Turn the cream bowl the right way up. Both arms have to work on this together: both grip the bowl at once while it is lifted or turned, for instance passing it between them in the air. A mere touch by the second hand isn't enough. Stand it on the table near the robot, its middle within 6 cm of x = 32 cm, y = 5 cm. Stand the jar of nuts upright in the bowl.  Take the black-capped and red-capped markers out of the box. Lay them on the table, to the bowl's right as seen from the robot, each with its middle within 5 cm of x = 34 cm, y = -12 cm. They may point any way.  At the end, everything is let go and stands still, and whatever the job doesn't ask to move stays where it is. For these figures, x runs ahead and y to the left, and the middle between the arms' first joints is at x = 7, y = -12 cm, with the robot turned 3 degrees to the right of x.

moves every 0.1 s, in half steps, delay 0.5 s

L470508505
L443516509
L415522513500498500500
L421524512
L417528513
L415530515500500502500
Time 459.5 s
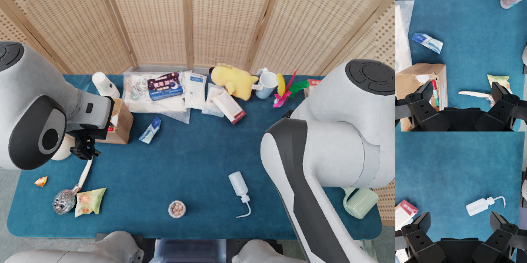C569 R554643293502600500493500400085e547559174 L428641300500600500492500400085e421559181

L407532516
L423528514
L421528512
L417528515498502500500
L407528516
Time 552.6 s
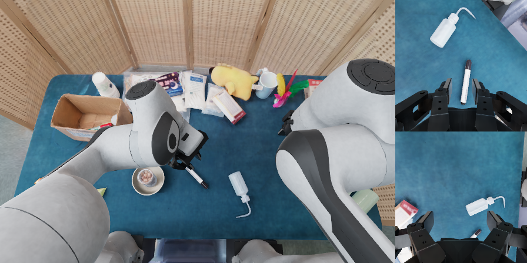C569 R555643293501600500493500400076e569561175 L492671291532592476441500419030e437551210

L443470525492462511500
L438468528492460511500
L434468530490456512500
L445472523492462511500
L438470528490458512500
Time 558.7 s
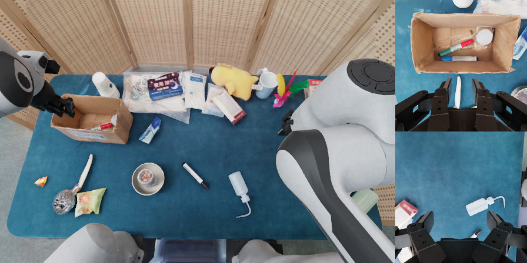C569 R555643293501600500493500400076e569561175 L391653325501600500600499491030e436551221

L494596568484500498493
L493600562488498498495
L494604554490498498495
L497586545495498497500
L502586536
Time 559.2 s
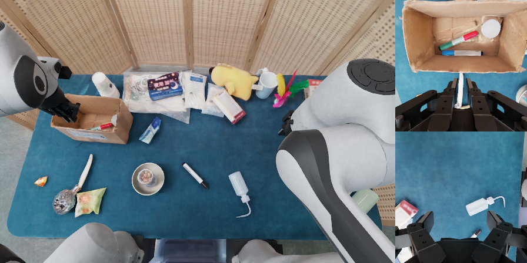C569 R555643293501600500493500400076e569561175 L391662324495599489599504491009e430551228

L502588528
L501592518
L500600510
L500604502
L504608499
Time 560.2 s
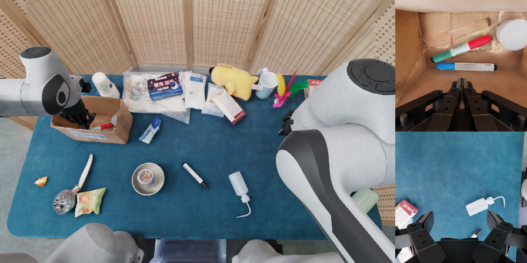C569 R555643293501600500493500400076e569561175 L388692328494597478600504491001e407558248

L504520516
L504516516
L504514516
L506522511
L503528506
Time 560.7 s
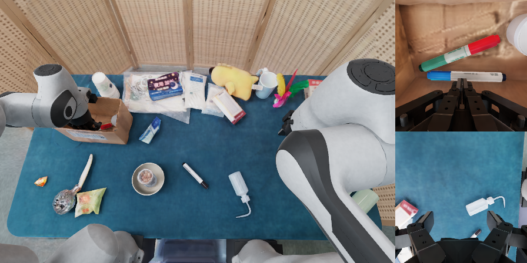C569 R555643293501600500493500400076e569561175 L388705326495597478600503491001e401562254

L502532502
L500534500
L500524500
L500516500
L501516504502500498499
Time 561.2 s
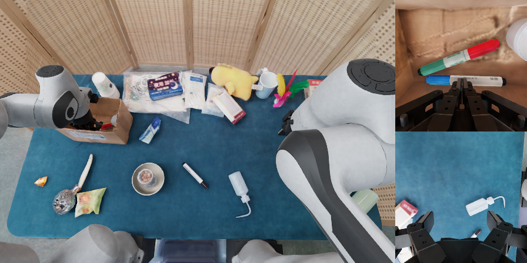C569 R555643293501600500493500400076e569561175 L388706327494598480600504491001e401563255

L499516508508500497499
L500516512512500496499
L500516514514500496499
L502516510514500496499
L501516508516500496499
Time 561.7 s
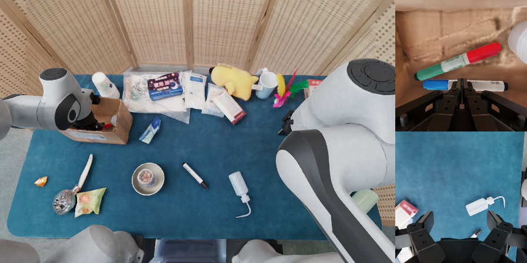C569 R555643293501600500493500400076e569561175 L389709327494598481600504491001e400564257

L500512500510500497499
L501508494506500497499
L498504490
L499500492
L497498494
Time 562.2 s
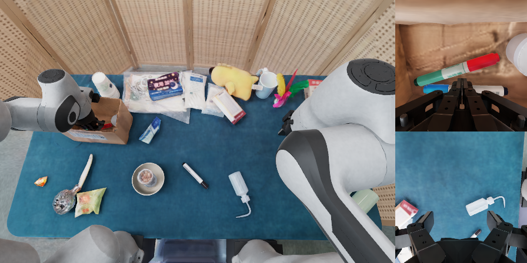C569 R555643293501600500493500400076e569561175 L389709332495599489600504491001e400564257

L497496494
L495494495
L495492495
L497480496502506498499
L497468496501510496499
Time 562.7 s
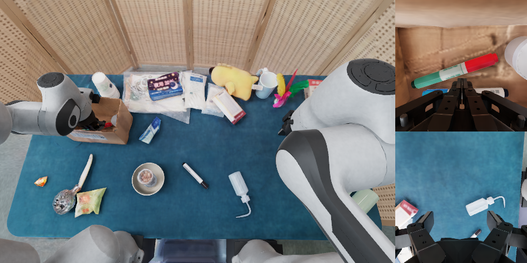C569 R555643293501600500493500400076e569561175 L389710332496600492600504491001e400564256

L498466502505524493514
L501470504506536489506
L501478504506544487508
L505486505508548487500
L505490505508550485509
L507494507508552485506
L509496509507552483508
L510498511509552482505
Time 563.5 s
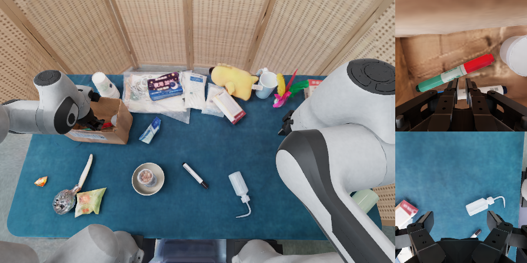C569 R555643293501600500493500400076e569561175 L389707334497600494598502481011e400563255

L510500515509552482509
L509502517509552482506
L509502519509552480509
L507500521509552480505
L505500519507538483500
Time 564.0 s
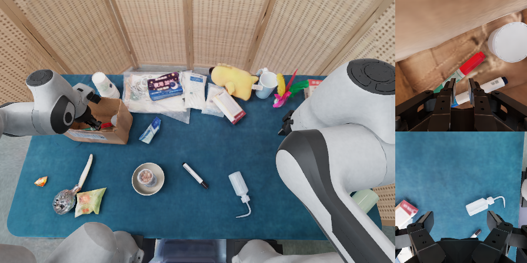C569 R555643293501600500493500400076e569561175 L390706336502600498588498452021e398563253

L504498516506524487500
L504498512502512490500
L505496509503508491500
L503494508501506494500
L503494508501504494500
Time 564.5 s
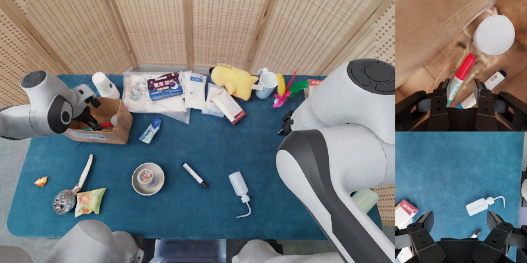C569 R555643293501600500493500400076e569561175 L391706337509600501569495428034e394564252

L499496506501504494500
L498498502
hold
L499500496
L501500496
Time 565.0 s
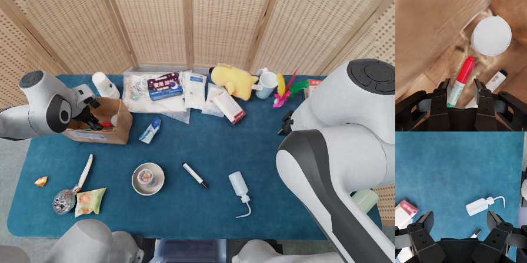C569 R555643293501600500493500400076e569561175 L392706339511599502564494423034e391565252

hold
hold
hold
hold
hold
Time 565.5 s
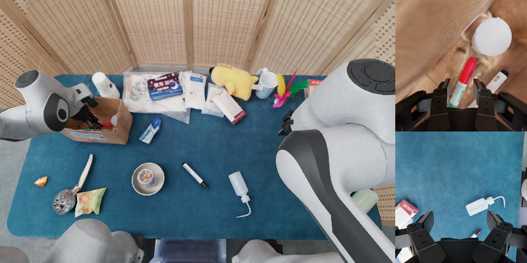C569 R555643293501600500493500400076e569561175 L391706339514599502563493422034e390566252

L493502497498494500500
L487506494498492500500
L482510491498488498500
L476514488496486499500
L480512491498488498500
L487510494498490500500
L496514499498492500500
L498518500500494500500
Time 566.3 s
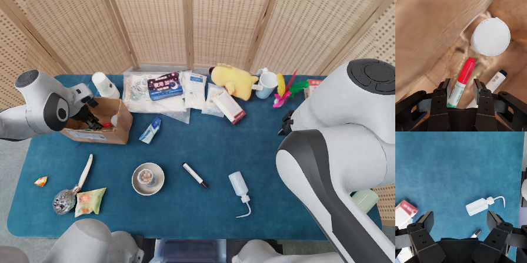C569 R555643293501600500493500400076e569561175 L391706339515599502563492423034e390566252

L500522502
L499526504
L499528506
L497528509
L499528506
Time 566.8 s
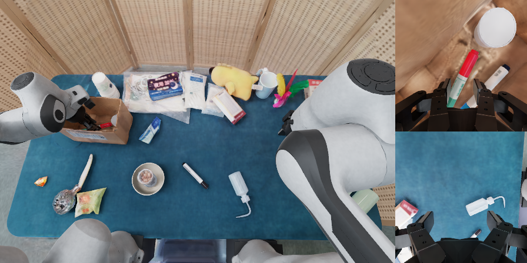C569 R555643293501600500493500400076e569561175 L389707337516599501566490425034e389566252

L499522506
L498516514509498505500
L497512521515498506500
L498512525521504507500
L499512520524508509500
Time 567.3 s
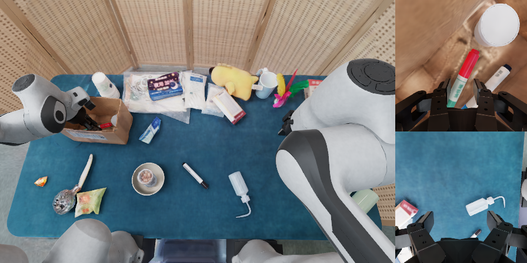C569 R555643293501600500493500400076e569561175 L389710337517599500566489426034e387568253

L500512516526516508493
L502510512526520508493
L501508508523522507491
L499506504521520507500
L498508500515518506495
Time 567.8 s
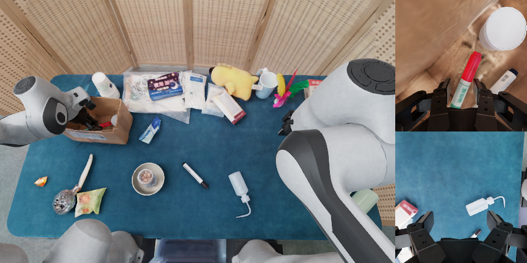C569 R555643293501600500493500400076e569561175 L389711339517598505566492426034e386569254

L500508498513516504500
L502508498509512503500
L502510500509508503500
L504508499507504503500
L504508499507504503500
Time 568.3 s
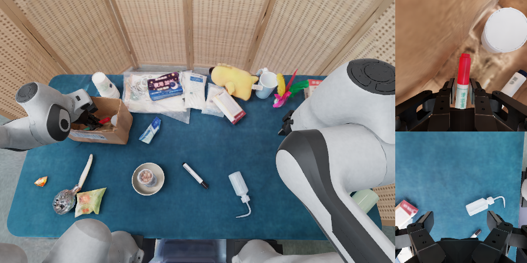C569 R555643293501600500493500400076e569561175 L389712342515598514559503419022e385569254

L504508499506502501500
L504508499506502501500
L504508499506502501480
L504508499506502501480
L502508500506502501483
